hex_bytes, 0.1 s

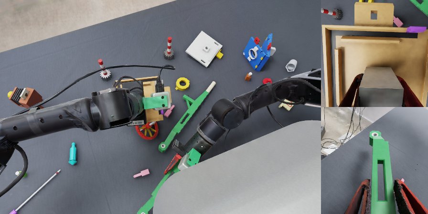R 36 668 91, -62 50 -60, -77 -26 58, 24. L -58 575 273, 13 87 48, 11 47 -87, 32. Camera 783, 0 91 41, 100 0 0

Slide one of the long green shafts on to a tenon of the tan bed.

8648CB80E6FC75E73EFFF7AF7D97C97F57B36AAFFF
